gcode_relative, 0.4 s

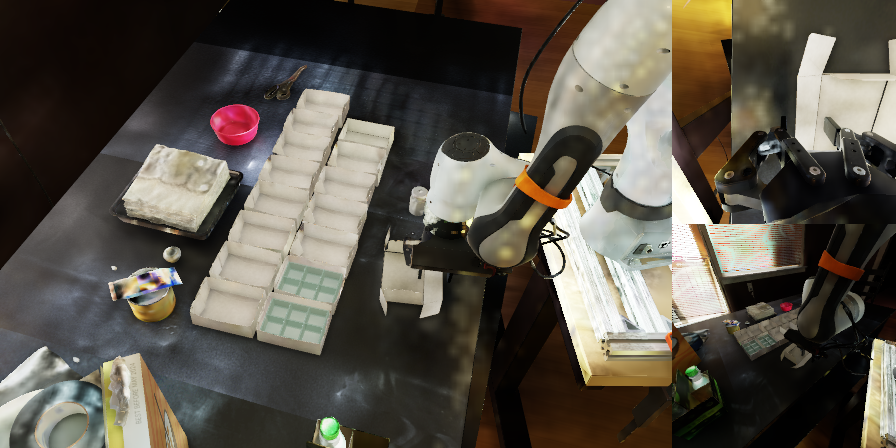R 377 81 18, 0 -1 -100, 99 -15 0, 54. Camera 580 717 916, -1 -65 -76, -100 1 0

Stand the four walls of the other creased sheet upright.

G91 G1 X5.0 Y-0.7 Z6.1 A0.1 B-0.2 C0.3 S19.2
